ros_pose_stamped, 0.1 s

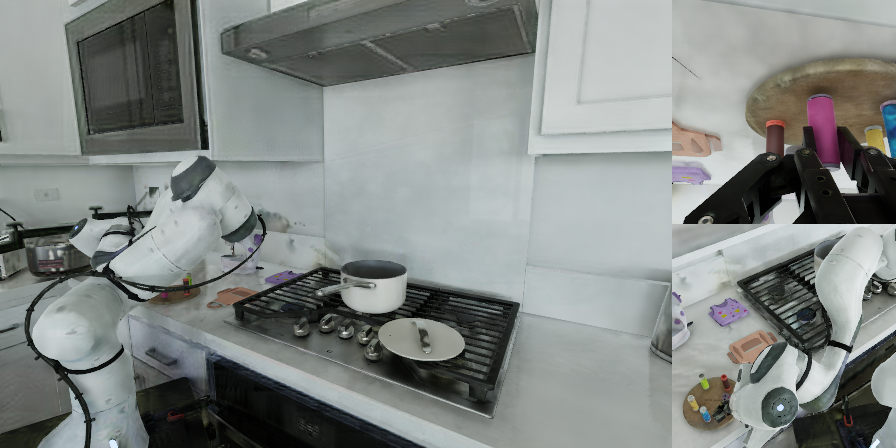R 473 -169 58, 36 -58 -73, 85 53 -1, 20. Camera -811 -56 465, 82 -54 -17, -55 -84 -1
pose: {position: {x: 0.4728, y: -0.1687, z: 0.0578}, orientation: {x: 0.447, y: 0.815, z: -0.183, w: 0.320}}
gripper: {position: 0.0199}

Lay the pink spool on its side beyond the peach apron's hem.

pose: {position: {x: 0.4710, y: -0.1736, z: 0.0905}, orientation: {x: 0.402, y: 0.853, z: -0.191, w: 0.272}}
gripper: {position: 0.0000}
